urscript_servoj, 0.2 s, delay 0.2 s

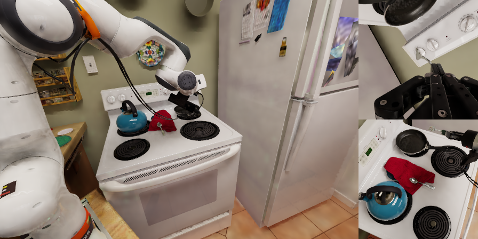R joints -15 6 16 -117 104 145 -91, 719 87 245, 75 57 -33, -38 78 50, 3. Camera 39 -435 462, 67 60 -43, 64 -77 -9
servoj([-0.2620, 0.0994, 0.2772, -2.0499, 1.8163, 2.5299, -1.5933])
rq_move(246)

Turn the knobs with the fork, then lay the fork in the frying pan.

servoj([-0.1791, 0.2417, 0.3141, -1.8240, 1.8526, 2.6891, -1.7218])
rq_move(254)
